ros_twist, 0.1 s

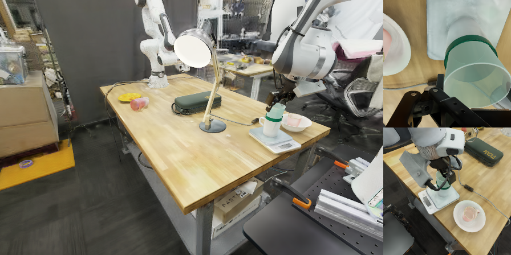R 444 -196 158, 32 -7 -95, 18 98 -1, 76. Camera 11 560 508, 72 -50 -49, -58 -82 -2

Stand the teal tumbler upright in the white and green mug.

twist: {linear: {x: -0.001, y: 0.001, z: 0.004}, angular: {x: 0.00, y: 0.00, z: 0.00}}
gripper: {position: 0.036}
